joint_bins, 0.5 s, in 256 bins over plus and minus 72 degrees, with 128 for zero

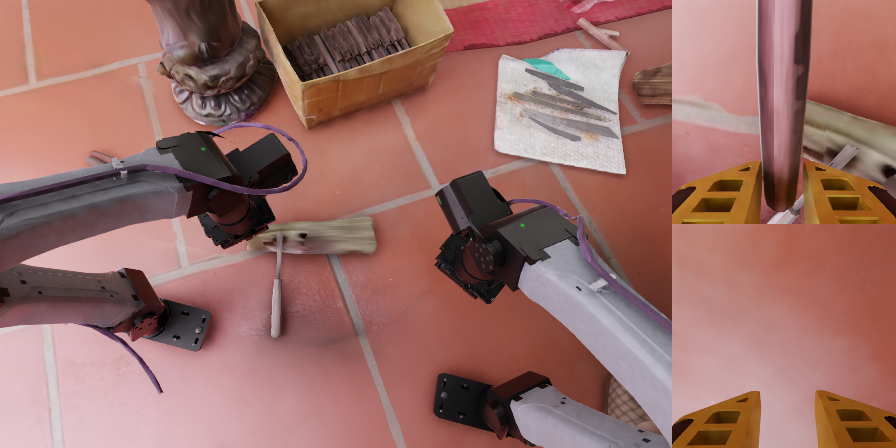R joints 36 77 50 -59 9 64, 194 -190 96, 15 -9 -99, -47 -88 1, 24. L joints -39 77 49 -60 -6 -81, 176 178 88, 9 5 -99, 67 -75 2, 17. Camera -5 -6 709, 35 5 -94, 24 -97 3

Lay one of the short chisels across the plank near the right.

62 151 147 128 120 94 62 79 122 123 123 124 105 0
